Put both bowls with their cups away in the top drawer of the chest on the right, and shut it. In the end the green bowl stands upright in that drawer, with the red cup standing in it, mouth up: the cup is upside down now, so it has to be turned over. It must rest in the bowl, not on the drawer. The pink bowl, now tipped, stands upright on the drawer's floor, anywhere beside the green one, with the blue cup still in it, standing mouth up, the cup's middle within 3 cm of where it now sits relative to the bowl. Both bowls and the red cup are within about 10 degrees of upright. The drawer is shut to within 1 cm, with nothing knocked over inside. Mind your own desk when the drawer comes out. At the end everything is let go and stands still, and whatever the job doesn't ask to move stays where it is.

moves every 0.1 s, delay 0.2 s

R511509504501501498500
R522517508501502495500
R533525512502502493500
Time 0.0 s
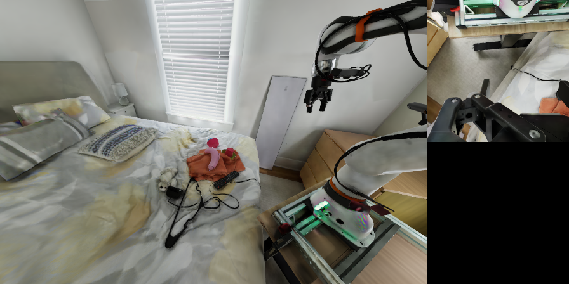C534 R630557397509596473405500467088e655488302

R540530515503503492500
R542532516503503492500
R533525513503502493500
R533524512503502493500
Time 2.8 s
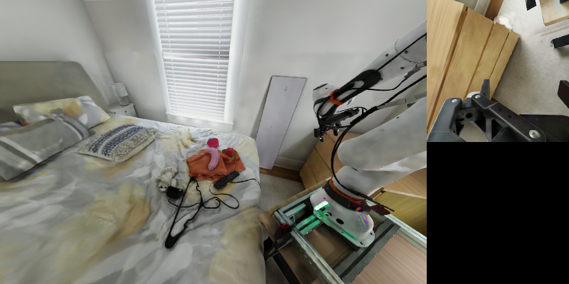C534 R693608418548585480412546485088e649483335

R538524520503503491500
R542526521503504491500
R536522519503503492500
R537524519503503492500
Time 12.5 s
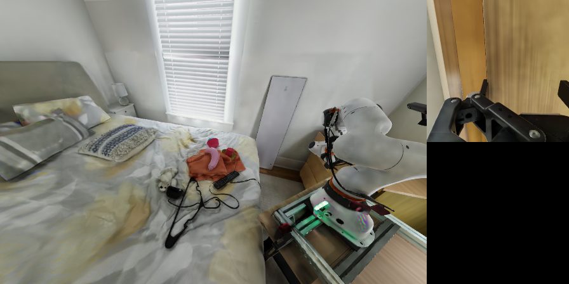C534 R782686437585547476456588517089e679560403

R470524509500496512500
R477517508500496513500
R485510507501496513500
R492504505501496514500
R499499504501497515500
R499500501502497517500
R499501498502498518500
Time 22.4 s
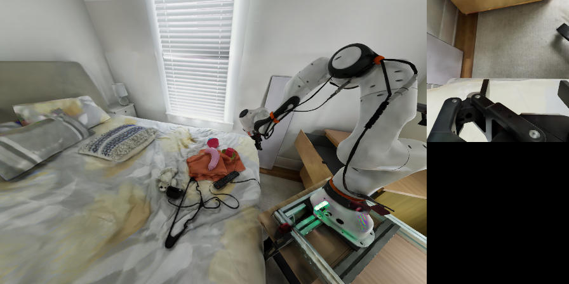C534 R600644449558580514479532408089e632508388

R461506495493487494500
R459506495493486494500
R457506495492485494500
R453506495491484493500
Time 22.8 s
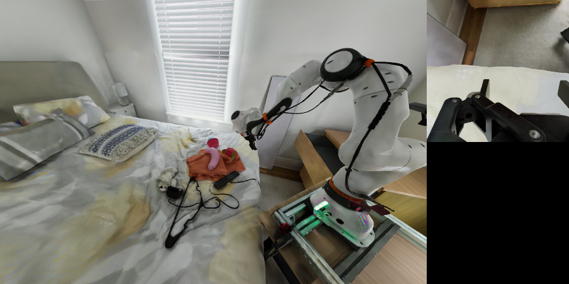C534 R588644449560578519492529405089e626512390

R460507495492486494500
R458507494492486494500
R457508495492485494500
R453507495492484493500
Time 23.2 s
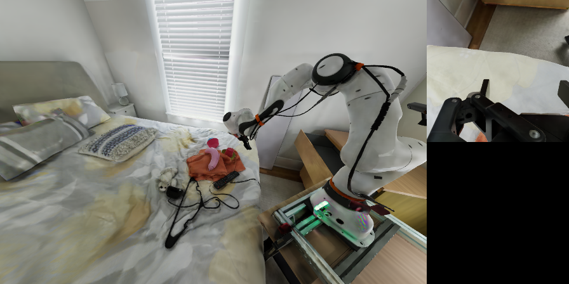C534 R576643449561576524506526404089e619517391

R460507494493486494500e468519498
R458508494493486493500e466521496
R456507494492485493500
R453507496492484492500
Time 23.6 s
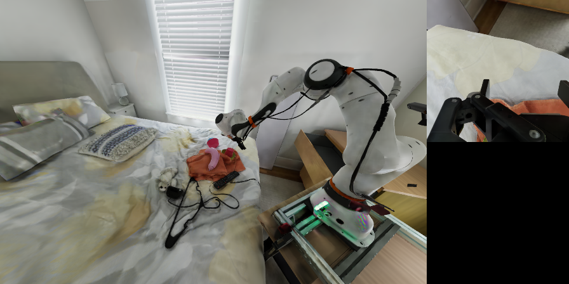C534 R564643448561574529519522404089e612521392

R461507496493486493500
R459508497493486492500
R460509497493486492500
R460509497493486493500
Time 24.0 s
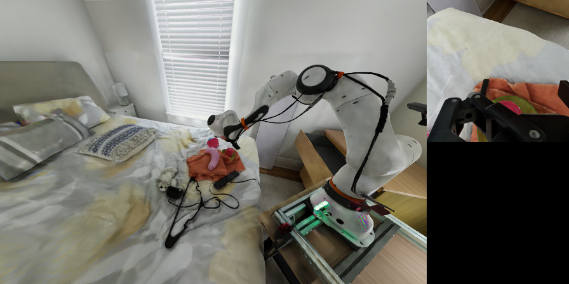C534 R552642448560572533532517407089e604526390

R463509496494487493500
R471508496495489494500
R476508496495491494500
R480508497495492495500
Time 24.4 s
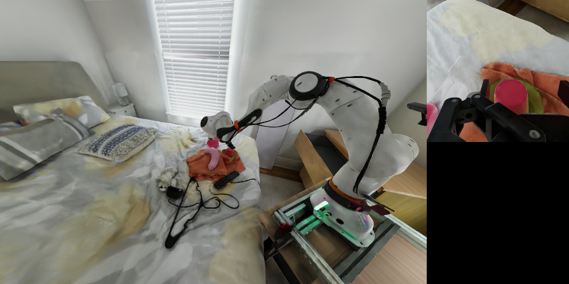C534 R541642448560571538542512410089e598532389

R482507497496492495500
R484507496496492495500
R485507495496493496500
R485507495496493496500
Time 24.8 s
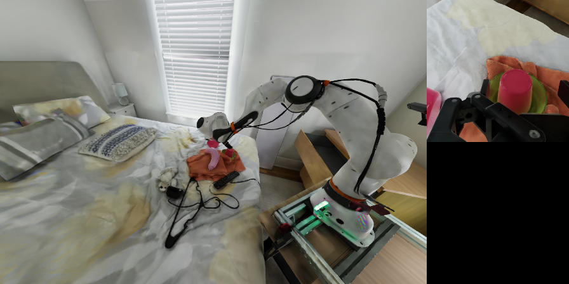C534 R536642448559570539547510412089e594535388

R485506495496493496500
R486506495497493496500
R489507494497494496500
R492507494497495496500
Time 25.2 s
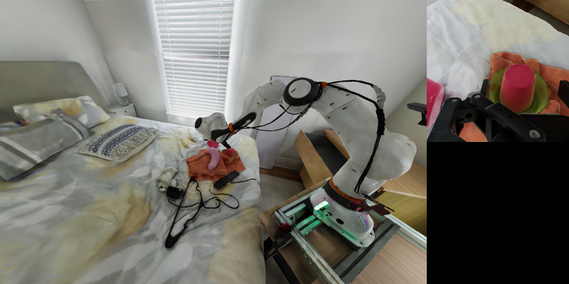C534 R533642448559570541550508414089e593537388

R495507494497496496500
R496506495497496496500
R496506495497496497500
R496506494497496497500
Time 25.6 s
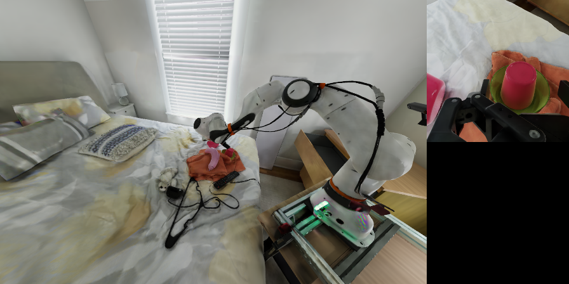C534 R532643448559570541551507414089e591538387

R496506494498497498500
R496505495
R498503497
R499501498
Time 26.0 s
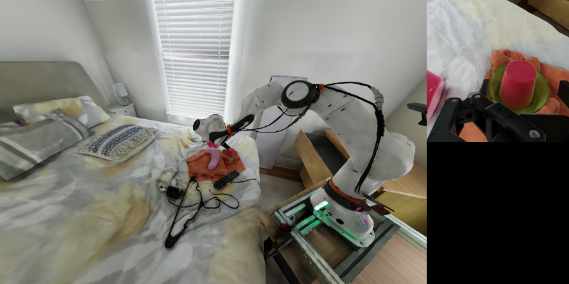C534 R531644447559569542554505416089e590538386

hold
hold
hold
hold
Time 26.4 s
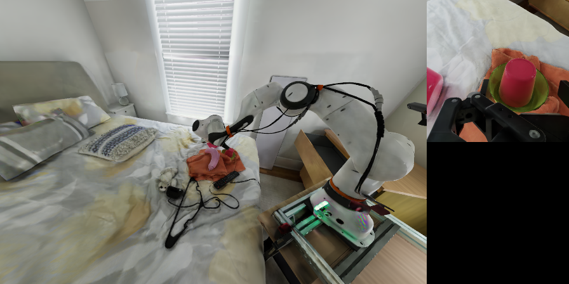C534 R530644447559569542555504416089e589539386

hold
hold
hold
R505509502500500501493
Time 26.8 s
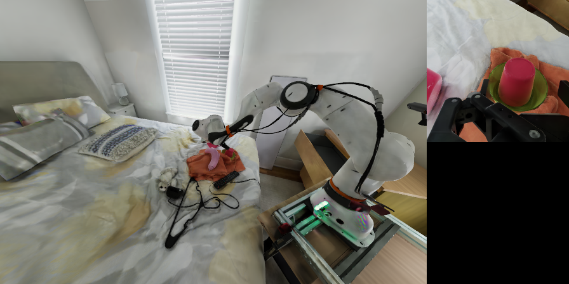C534 R530644447559569541554504416089e589539386

R510517503500500501493
R516528505501500502495
R519534505
R518531504
R515526504503500502500
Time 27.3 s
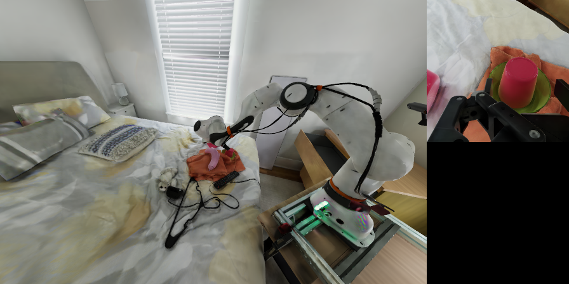C534 R533648448559570541554503416081e590540387

R512519505504500502500
R510515505504500502500
R507510505504499501500
R506509505505499501500
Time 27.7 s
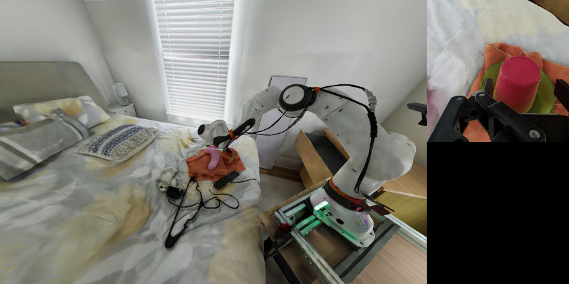C534 R537656449558571539553502415081e592542389

R506508505505499501500
R506509505505499501500
R506509505504499501500
R506510505504499501500
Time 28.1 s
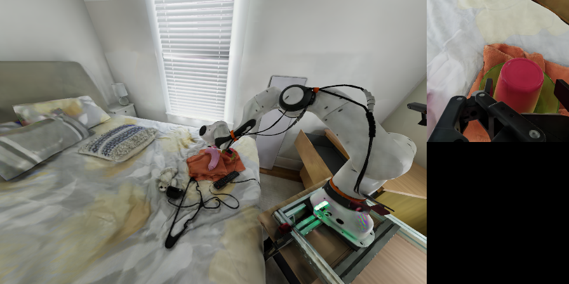C534 R539658450558572539553503415081e593542390

R506509505504499501500
R504506503504499501500
R502504502504499501500
R501503501504499501500
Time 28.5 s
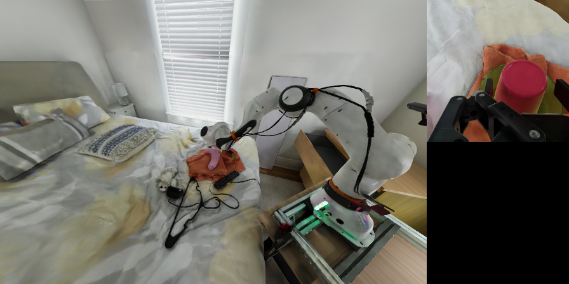C534 R541660451558572539553503415081e593543391

R500502501505499500500
R501502501505499500500
R501502500504499500500
hold
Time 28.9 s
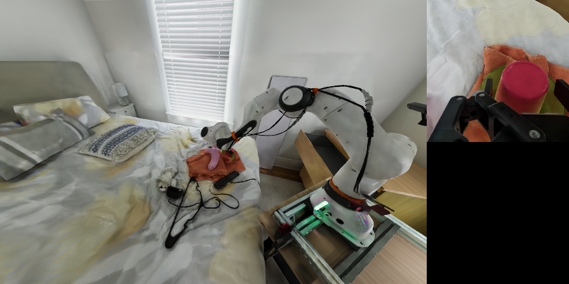C534 R541661452558571540553504415081e594543391

hold
hold
hold
hold
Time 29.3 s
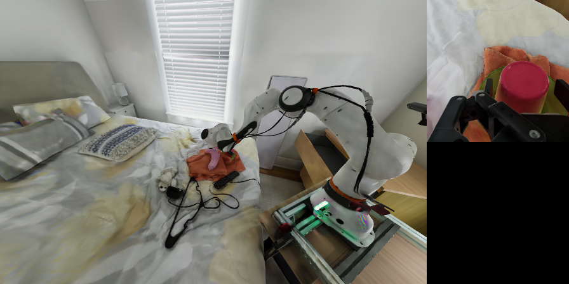C534 R541661452558570542554507416081e594543391

hold
hold
hold
hold
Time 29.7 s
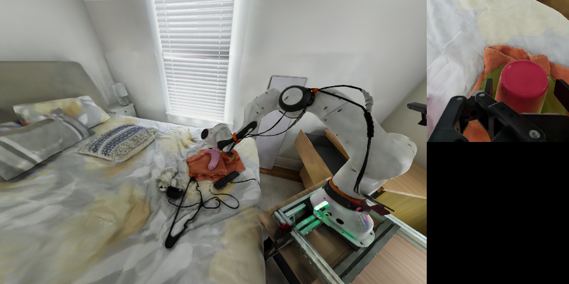C534 R541661452557570542554507416081e594543391

R500499501499500500460
R500499501499500500460
R500499500499500500460
R500499500500500500460
R500499500500500500460
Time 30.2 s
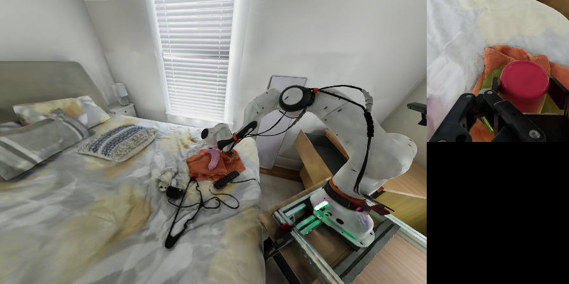C534 R541661452557570542553507416064e594543391

R500500500500500500460
R500500500500500500460
R500500500500500500460
hold
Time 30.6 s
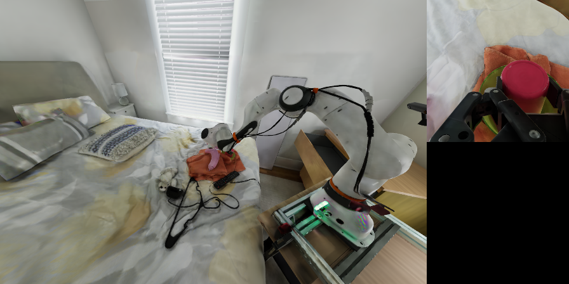C534 R541661452557571542553507416057e594543391

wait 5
R503487501
R507474502
R514456506497500502490
R522443507495499505490
R528454508490499511490
R531471508486498516490
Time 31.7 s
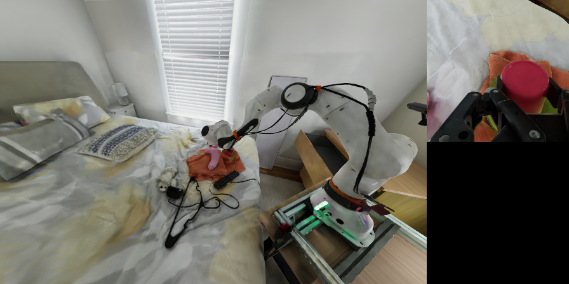C534 R541655454556571542553508416057e597539392

R532488507483498519490
R532499505482498520490
R528502504482498521490
R524502503482497521490
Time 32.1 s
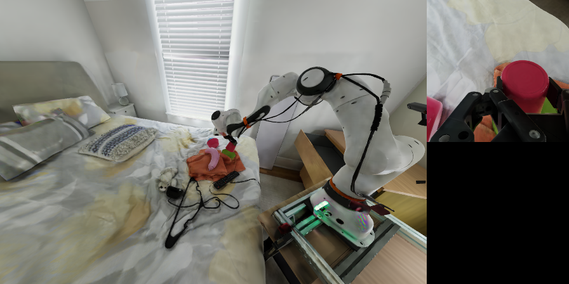C534 R548646460543583534552507415057e611527395

R521501503482497522490e552486506
R519500504483497522490e551491506
R519501506483497522490
R519502507483497522490
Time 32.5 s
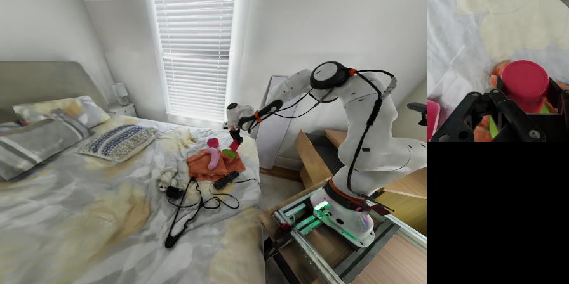C534 R556648464523595519552505415057e628523398

R518507508483498523490
R516512510483498524490
R515518511482498525490
R513520512482498526490
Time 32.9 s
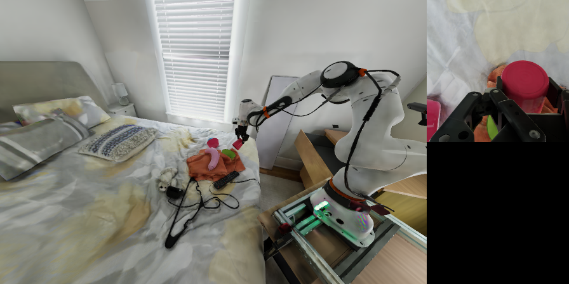C534 R564649467503600505552502415057e643524401

R511521515482498527490
R510520519483498528490
R510520521483498528490
R511519521482498527490
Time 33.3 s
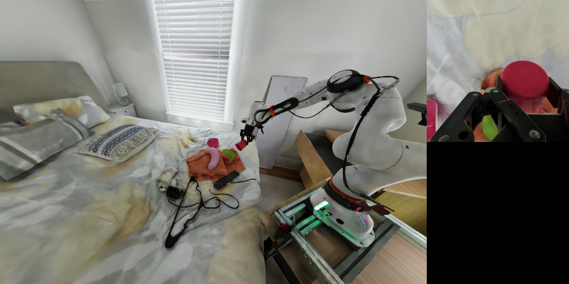C534 R572654470482598489553500415057e658534403

R503513516487498520490
R500515515489499518490
R497515511490498515490
R497514509491498514490
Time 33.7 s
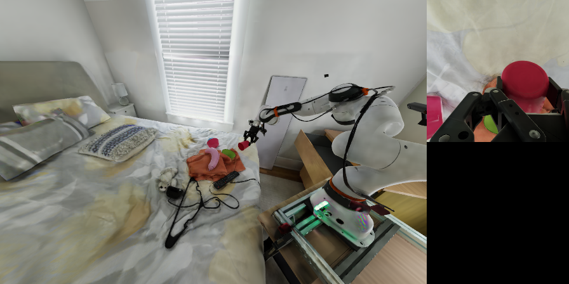C534 R579659475462589476554500416057e669548405

R497514508493498511490
R496513507495499508490e492524505
R495512504496499506490e491517504
R495510503497499504490
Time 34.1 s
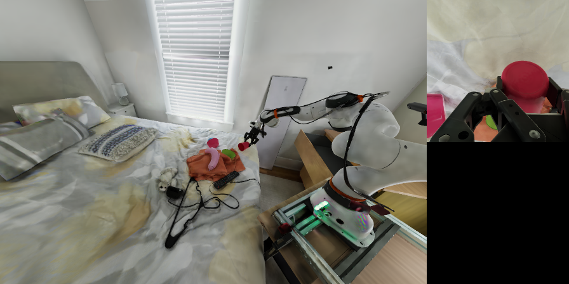C534 R580664477454584470554500416057e670557406

R497511502497498503490
R498512502498498502490
R499512502498498502490
R499510502498498502490
